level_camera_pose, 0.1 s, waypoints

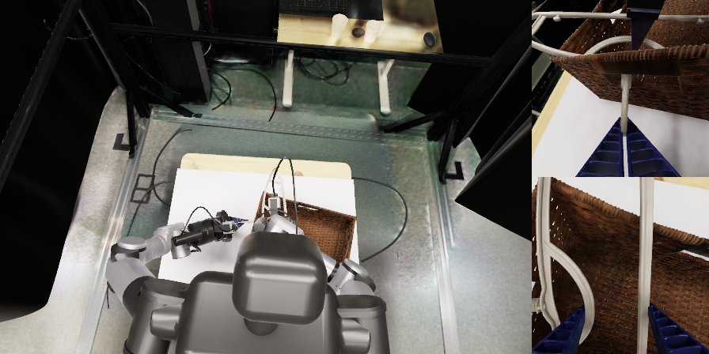R 79 1304 397, 10 87 49, 99 -14 5, 66. L -64 1322 400, 82 43 37, 20 39 -90, 6. Camera 1400, 2 91 41, 100 -2 0
R520826349510587549599486505066 L484830350582543537520539410006

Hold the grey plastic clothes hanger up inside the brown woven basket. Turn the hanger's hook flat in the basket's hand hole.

R520826349510587549599485505025 L484831350582544537488576436000
